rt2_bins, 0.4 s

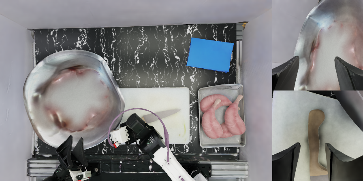R 246 31 59, -18 57 -80, 96 27 -3, 47. L 219 265 179, 82 -56 -15, -40 -37 -84, 65. Camera 455 0 852, -2 1 -100, 0 -100 -1

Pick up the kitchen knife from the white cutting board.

0 128 128 114 128 128 128 121 128 128 128 128 128 128 70
